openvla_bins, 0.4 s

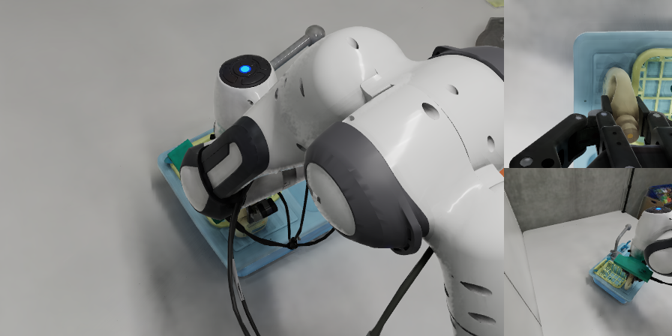R -5 68 1350, 1 57 82, -52 -70 49, 26. Camera 1316, 0 -56 -83

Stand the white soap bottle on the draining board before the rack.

128 128 128 128 128 128 0
